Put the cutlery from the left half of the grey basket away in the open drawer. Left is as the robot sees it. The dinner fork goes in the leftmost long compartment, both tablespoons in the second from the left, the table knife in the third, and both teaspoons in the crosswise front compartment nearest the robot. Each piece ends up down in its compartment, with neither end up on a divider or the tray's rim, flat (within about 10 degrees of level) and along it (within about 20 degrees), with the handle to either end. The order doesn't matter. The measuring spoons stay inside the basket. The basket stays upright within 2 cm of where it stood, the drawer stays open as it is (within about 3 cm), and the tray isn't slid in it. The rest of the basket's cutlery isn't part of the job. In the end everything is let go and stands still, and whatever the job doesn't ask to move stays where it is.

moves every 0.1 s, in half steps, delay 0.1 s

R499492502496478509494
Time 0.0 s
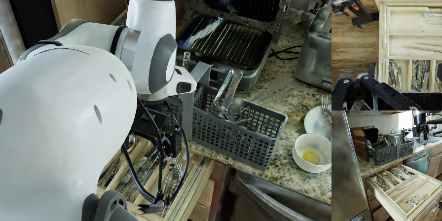C548 R487665365493596474411506546089e473561270

R499484506491454518494
R498474513487436527489
R498468521484428532494
R499468530484426537489
R497468538485426540494
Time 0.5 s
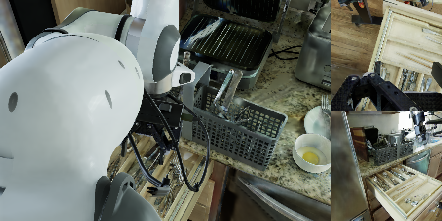C548 R487663365490594467401496517076e474561275

R497470547486426542488
R494470553487426545493
R493472564491426547488
R494472571494428548493
R495474582498428550487
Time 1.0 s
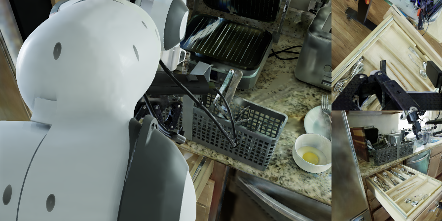C548 R487659372486589456409471471060e478563289

R496474589500428551493
R499476602505430549490
R501478612509430549500
R506484625517432548495
R509486636521432548500
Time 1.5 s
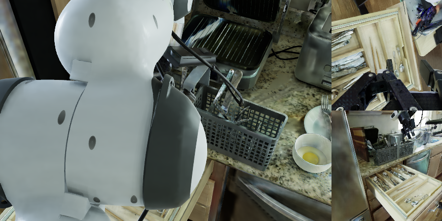C548 R487656386482586452442451434045e482569306

R517492648529434545500
R523496658535436542500
R535504666542438536500
R542508674546440534500
R551518678553444528500
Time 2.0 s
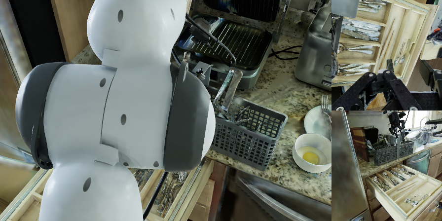C548 R491656411479590462487459410045e486578322

R555524680555448525500
R540516633540464517500
R521506584523478511500
R506496547512490508500
R497490530508494506500
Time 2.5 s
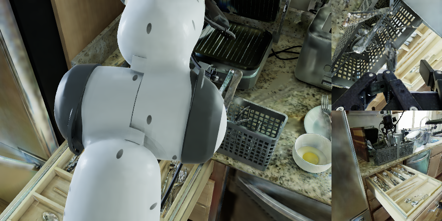C548 R499661434477595479514482403045e491589332

R497488521506496505500
R497490516505498504500
R499494511
R499498506
hold
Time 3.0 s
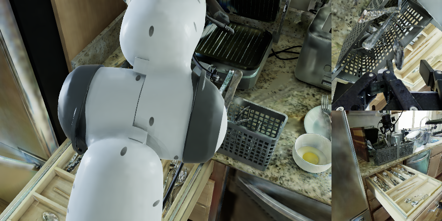C548 R499660437476595482516485402045e492590334

hold
R498500495
R498498495
R500498496
hold
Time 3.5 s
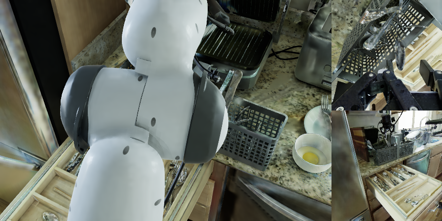C548 R499660437475595482516485402045e492591334

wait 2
R495512496
R492526494
R484550488498502499500
R478572487496502498500
R476576486
R478572487
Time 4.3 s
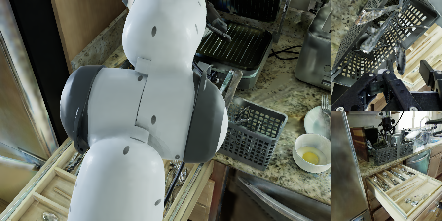C548 R497666436475595480516483403045e492591334

R481556489499504497500
R485540490
R490526493
R491516496502504496500
R493510496502504496500
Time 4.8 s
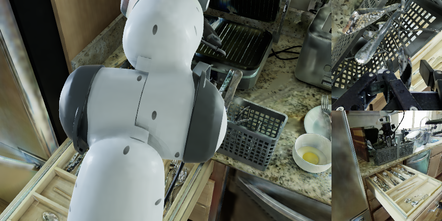C548 R495674434474594478516482403045e492591334

R495508497502504496500
R494506499503504495488
R494506499503504495488
R495506497503504495491
R495504496
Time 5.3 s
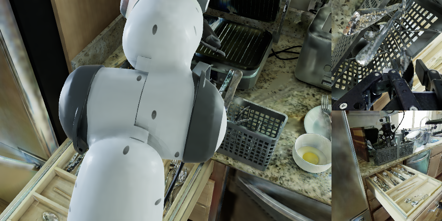C548 R495675435474594478516482403033e492591334

R499500493
R503498495
R504498495
R505498498
R504500500
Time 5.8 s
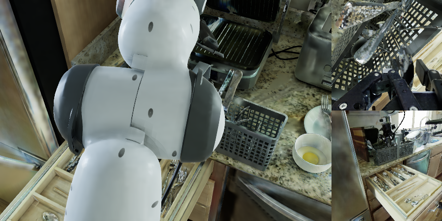C548 R494675434475595479514482403033e491589333

hold
R501502503500498500467
R501502503500498500467
R501502503500498500470
R502502501500498500480
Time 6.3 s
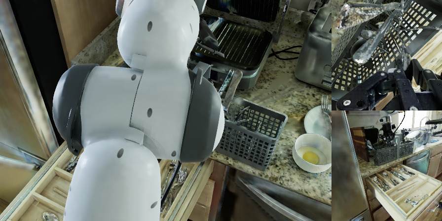C548 R494675434476595479514482403016e491589333

R504504502500500500490
R503502504500500500492
R503502504500500500492
R502502505500498500492
R502502505
R502502505
R502502505
R502502505
R500478504501500503492
R498452504501500507492
R494422499505498509492
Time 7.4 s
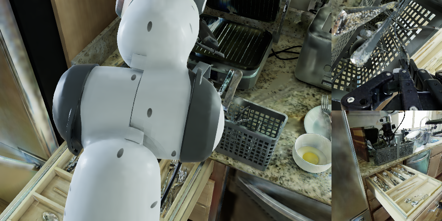C548 R494674434476595479514482403008e491589332

R489398495505498512492
R479378483508500515492
R470362474512500517492
R466350465516500517492
R462344459519498516492
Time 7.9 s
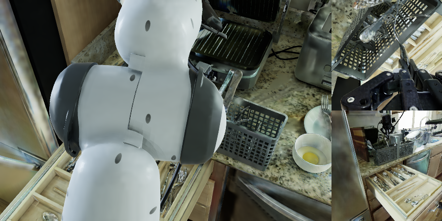C548 R494658436473595485515489402008e491585329

R460344454520498514492
R459348447520498514492
R465396449512498512492
R473442456505498512492
R478482463500498509492
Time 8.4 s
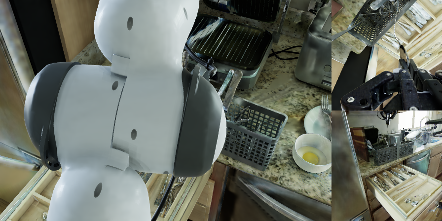C548 R490632433469595498517503401008e488577319

R481502471497500510492
R483504476496500509492
R484498479498500508492
R487492480499500506492
R490490484
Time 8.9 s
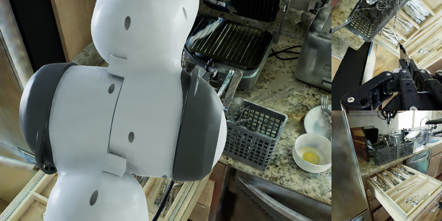C548 R488632431467594497517503402008e488575317

R495492488
R497496492
hold
hold
R503502504
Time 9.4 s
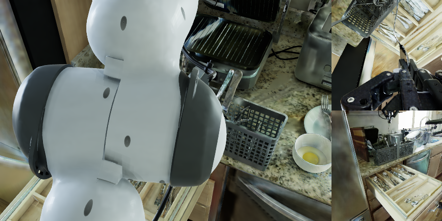C548 R487630428466594497517503402008e488574315

R502502505
R502500505
R502500505
R502500505
R502500505
R502500505
R502500505
R502500505
R502500505
R502500505
R502500505
R500500504
hold
